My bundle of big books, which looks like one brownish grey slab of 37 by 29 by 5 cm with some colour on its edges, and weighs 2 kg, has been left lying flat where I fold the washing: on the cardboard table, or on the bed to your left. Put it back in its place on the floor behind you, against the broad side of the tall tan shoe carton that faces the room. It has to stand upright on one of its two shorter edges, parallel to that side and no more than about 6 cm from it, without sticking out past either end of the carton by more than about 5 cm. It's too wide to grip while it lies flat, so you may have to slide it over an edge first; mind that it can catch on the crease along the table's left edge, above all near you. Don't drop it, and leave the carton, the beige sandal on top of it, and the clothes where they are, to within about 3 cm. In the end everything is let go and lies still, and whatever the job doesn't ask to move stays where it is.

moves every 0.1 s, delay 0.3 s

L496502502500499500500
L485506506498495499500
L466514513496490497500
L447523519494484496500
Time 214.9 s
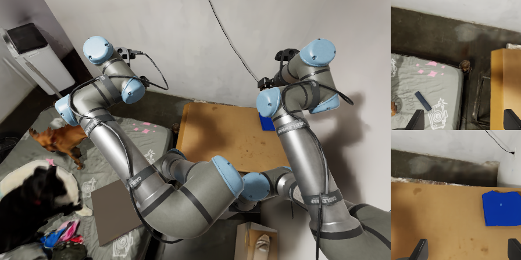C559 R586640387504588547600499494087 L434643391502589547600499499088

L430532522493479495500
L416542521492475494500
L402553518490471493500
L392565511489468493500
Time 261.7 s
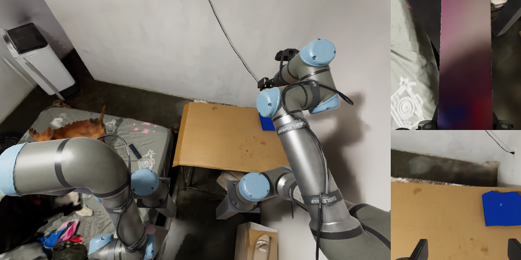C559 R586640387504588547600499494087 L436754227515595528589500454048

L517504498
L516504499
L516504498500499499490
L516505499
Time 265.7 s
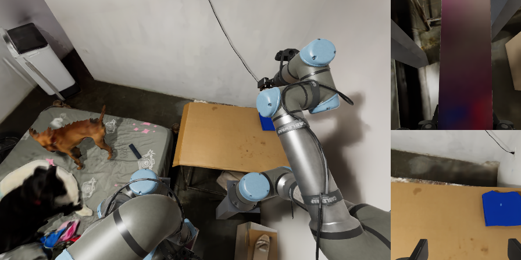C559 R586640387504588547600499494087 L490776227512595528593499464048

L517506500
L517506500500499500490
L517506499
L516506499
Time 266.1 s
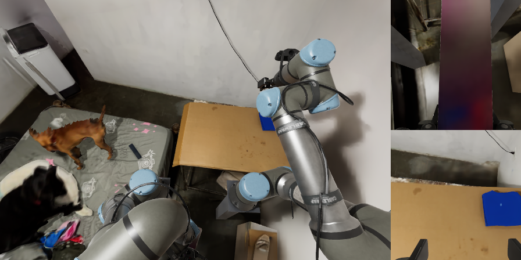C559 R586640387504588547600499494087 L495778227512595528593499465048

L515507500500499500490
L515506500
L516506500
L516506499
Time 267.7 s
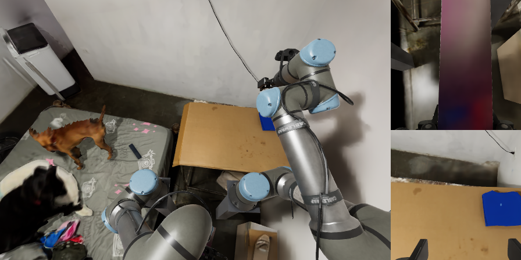C559 R586640387504588547600499494087 L517788227511595529595499469048

L516506500
L514506500
L515506500500499500490
L516506499
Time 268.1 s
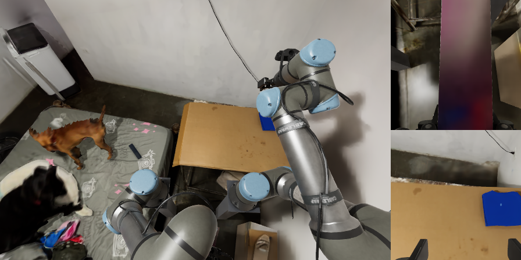C559 R586640387504588547600499494087 L523790228510595529595499470048

L516507500
L516507500500499499490
L516506500
L516506500
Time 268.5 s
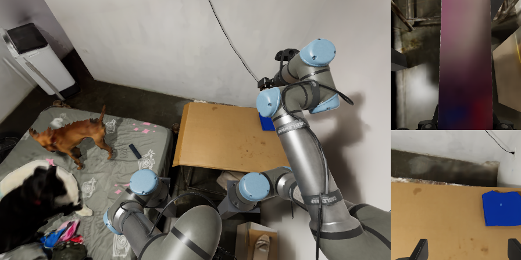C559 R586640387504588547600499494087 L528792228510595529596499471048

L517506499
L516506501500499500490
L516506501
L515506501
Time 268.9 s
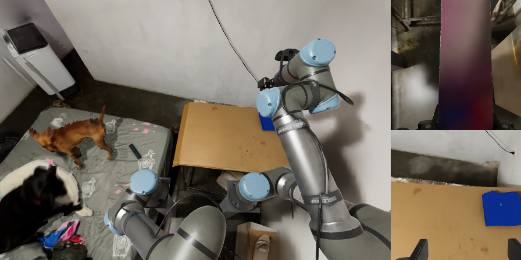C559 R586640387504588547600499494087 L533795228510595529596498471048

L516507499
L516506500500499500490
L516506500
L514505500
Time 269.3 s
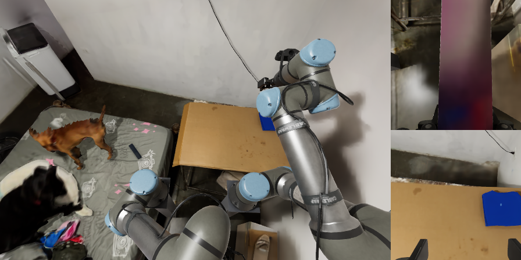C559 R586640387504588547600499494087 L538797228510595529596499472048

L513505499
L512505500500499500490
L511505500
L507503500
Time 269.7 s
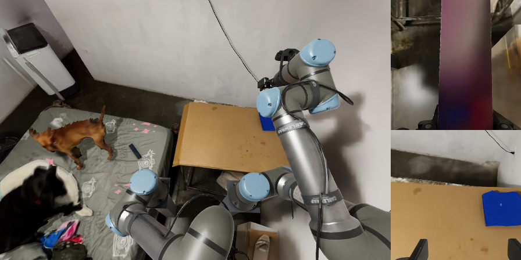C559 R586640387504588547600499494087 L543799228509595529596499473048

L507502500
L507502500
L509503500
L507502500500499499490
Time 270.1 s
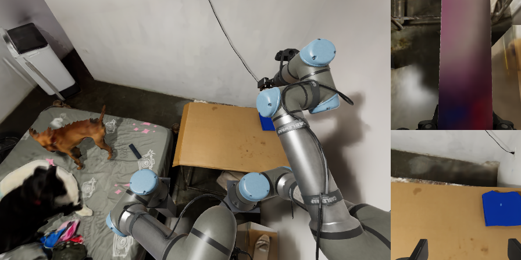C559 R586640387504588547600499494087 L546801228509595529597499474048

L507502500
L506502500
L507501500
L505501500
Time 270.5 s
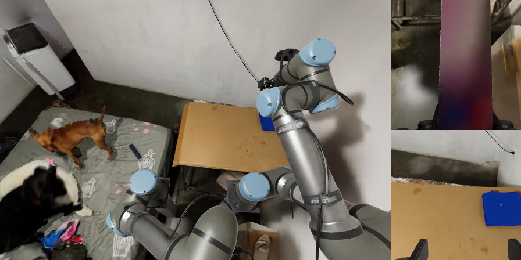C559 R586640387504588547600499494087 L548802228509595529597499475048

L506501500
L505501500
L505501501
L504500500
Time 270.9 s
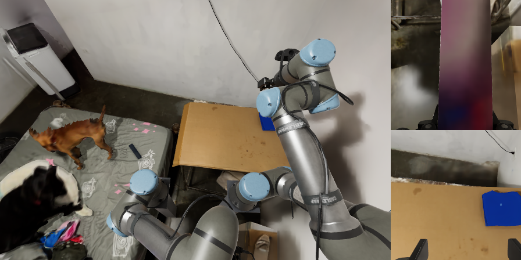C559 R586640387504588547600499494087 L550803228509595529597498475048

L504501500
L504500500
L504501500
L504500501
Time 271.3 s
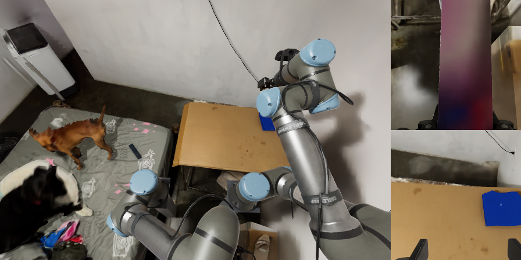C559 R586640387504588547600499494087 L551803228509595529597498475048

L504501500
L504500500
L504501500
L503500500
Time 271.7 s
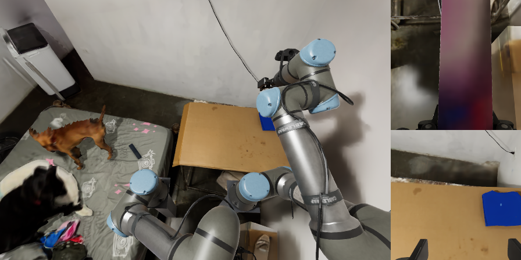C559 R586640387504588547600499494087 L552804228509595529597498475048

L504501500
L503500500
L502500500
hold
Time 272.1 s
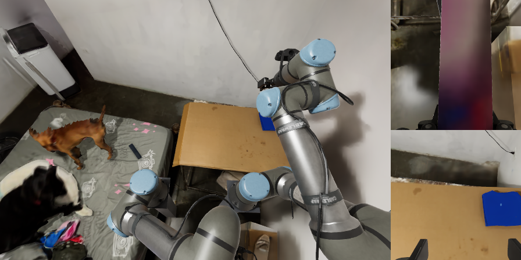C559 R586640387504588547600499494087 L553804228509595529597498475048

hold
L503505500501499500490
L505511500
L506515500
L505515500
L507515499
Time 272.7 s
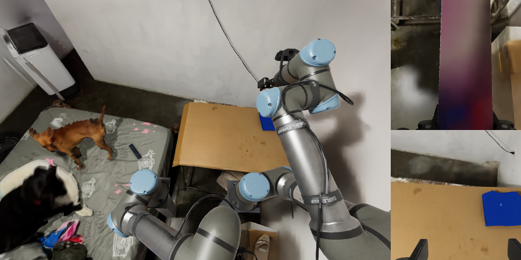C559 R586640387504588547600499494087 L554806228509595530597499476048

L507514499
L506514499499500500490
L506514500
L506516499
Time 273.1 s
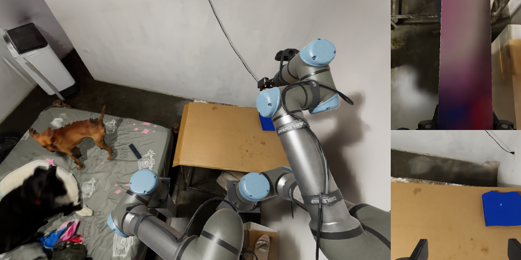C559 R586640387504588547600499494087 L556811228509595530597499476048

L507516499
L507516499500499500490
L507515499
L506515499
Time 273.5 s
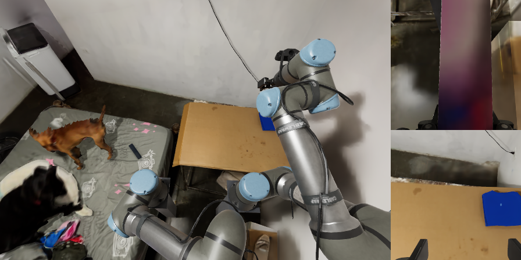C559 R586640387504588547600499494087 L557817228508595529597499476048

L505515500
L505511500
L505510500
L505512499499500500490
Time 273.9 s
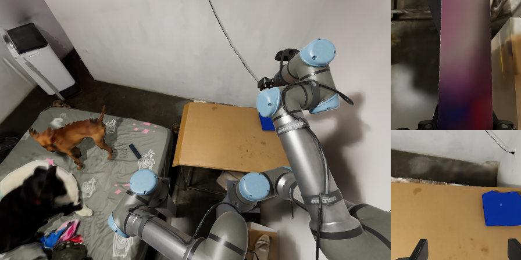C559 R586640387504588547600499494087 L559822228508595529597499477048

L506515499
L507516499
L507515499
L507515499500499500490
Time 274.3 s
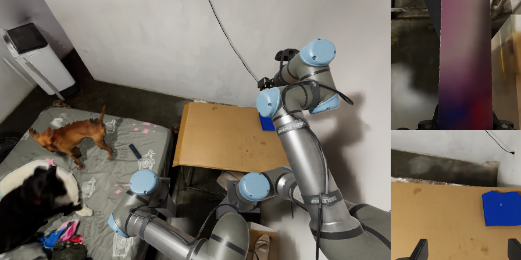C559 R586640387504588547600499494087 L561827228508595529597499477048

L506515499
L506516500
L504511500
L505510499
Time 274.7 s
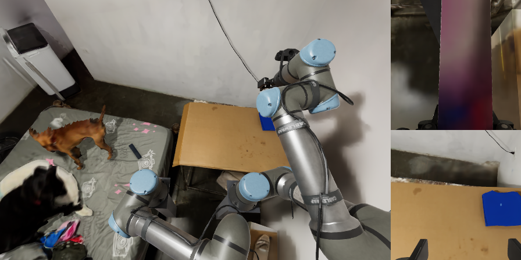C559 R586640387504588547600499494087 L563832228507595529597499477048

L505511499
L506516499499500501490
L506516500
L507515499
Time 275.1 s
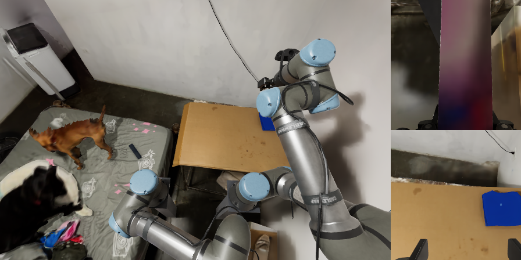C559 R586640387504588547600499494087 L565837228507595529597499477048

L506515500
L506516499
L506516500
L504511500
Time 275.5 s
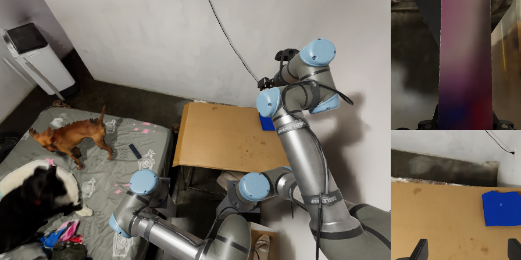C559 R586640387504588547600499494087 L567842228506596528597500477048

L504510500
L504512500
L506516499500499500490
L506516500
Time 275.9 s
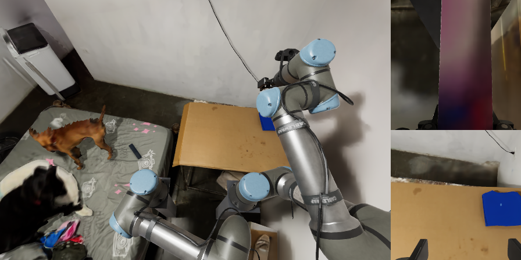C559 R586640387504588547600499494087 L568847228506596528597500477048

L506515499
L505515500
L505516500
L506516500499500501490
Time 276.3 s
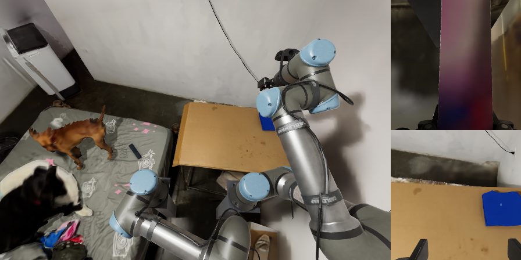C559 R586640387504588547600499494087 L570853228506596528598500478048

L504511500
L504510499
L503512499
L505516499
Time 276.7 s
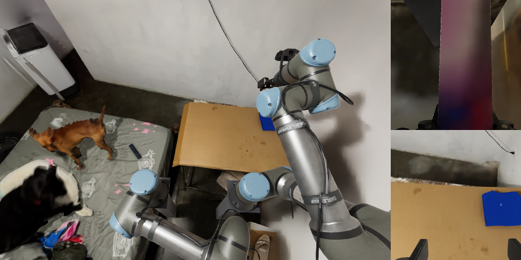C559 R586640387504588547600499494087 L572858228505596527598501478048

L504516500
L505516500
L505516499
L504513499
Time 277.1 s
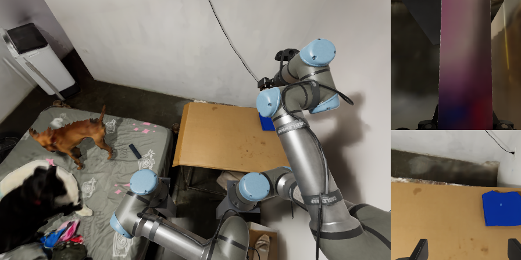C559 R586640387504588547600499494087 L573863228505596527598501478048

L503513499
L503514500
L504516500
L503516500
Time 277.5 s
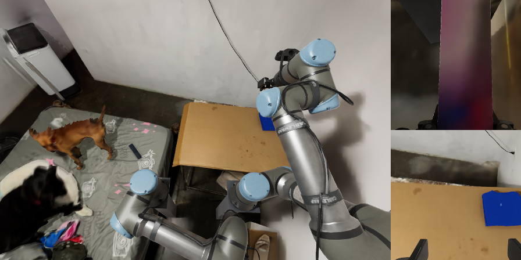C559 R586640387504588547600499494087 L574869227505596527598501478048

L503515499
L503513499
L502508499
L502508500
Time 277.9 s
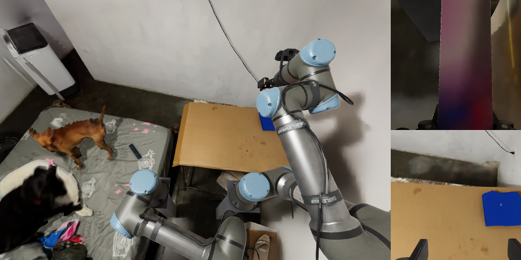C559 R586640387504588547600499494087 L575874227505596527598501478048

L501508500
L502510500
L502508499
L502508499
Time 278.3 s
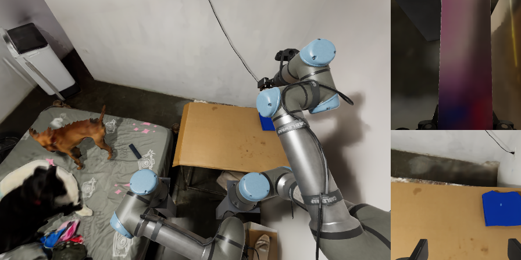C559 R586640387504588547600499494087 L576877227505596527598501478048

L502507499
L501507500
L501506500
L501505500
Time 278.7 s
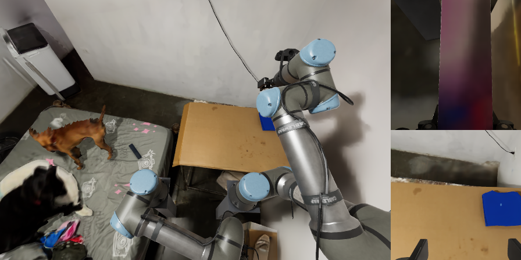C559 R586640387504588547600499494087 L576880227505596527598501478048

L501503500
L501503500
L501503500
L501504500
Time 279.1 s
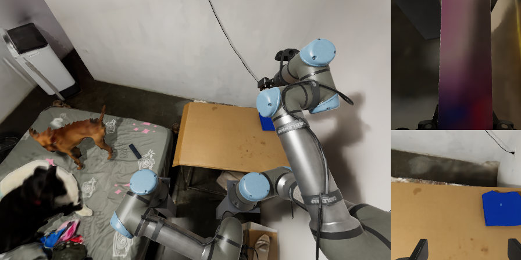C559 R586640387504588547600499494087 L577882227505596527598501478048

L501503500
L501503500
L501503500
L501502500
